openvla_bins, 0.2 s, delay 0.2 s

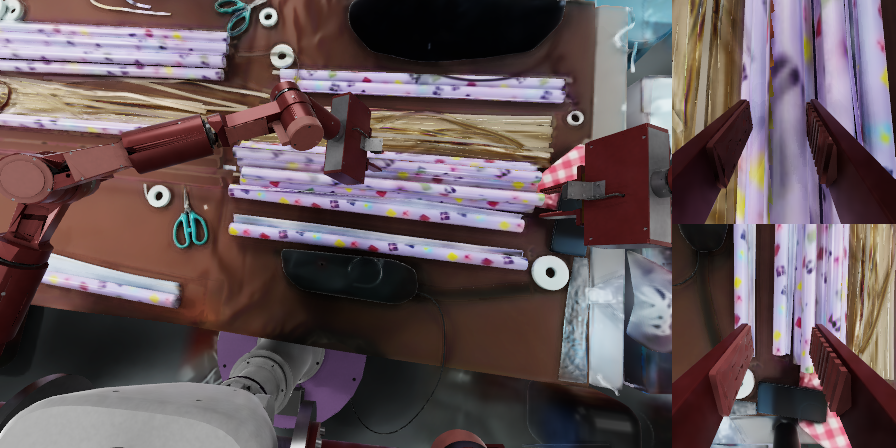R 376 -36 589, -30 10 95, 11 -98 14, 37. L 92 -147 771, 57 18 80, -11 98 -14, 35. Base. Camera 820, -5 -14 -99

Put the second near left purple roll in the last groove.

128 128 128 128 128 128 104 127 127 127 129 127 129 94 128 128 128
